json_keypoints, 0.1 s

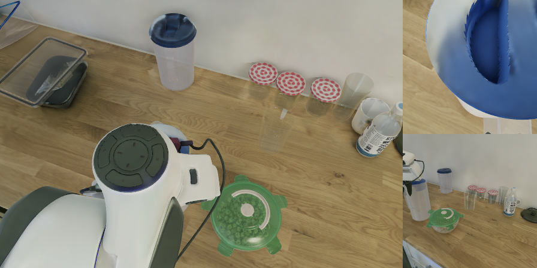R 333 167 219, 22 11 -97, 45 -90 0, 21. Camera 144 13 806, 51 19 -84, 35 -94 0
{"arm": {"points": [305.7, 153.8, 334.7, 323.4, 185.6, 218.5, 341.8, 148.6, 218.5]}}

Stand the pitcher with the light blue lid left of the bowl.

{"arm": {"points": [307.3, 155.0, 321.8, 330.2, 177.9, 205.8, 339.1, 160.0, 205.8]}}
